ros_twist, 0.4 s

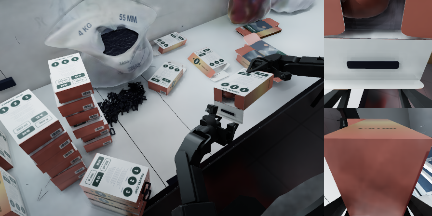R 401 -226 282, -2 100 6, 32 -5 95, 55. L 332 -61 216, 10 -98 -15, -94 -14 32, 66. Camera 77 399 832, 54 -37 -75, -58 -82 -1

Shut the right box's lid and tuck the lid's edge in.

right_twist: {linear: {x: 0.002, y: -0.001, z: -0.001}, angular: {x: 0.01, y: -0.02, z: -0.01}}
right_gripper: {position: 0.050}
left_twist: {linear: {x: 0.000, y: -0.022, z: -0.011}, angular: {x: -0.38, y: -0.06, z: 0.14}}
left_gripper: {position: 0.067}
